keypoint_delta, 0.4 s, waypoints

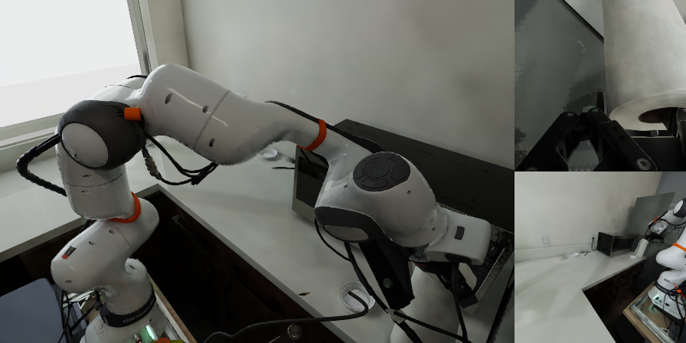R 374 482 365, 62 78 6, -8 -1 100, 57. Camera 751, 0 53 85, 100 0 0

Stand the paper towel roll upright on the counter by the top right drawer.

R465442497503498494502499503
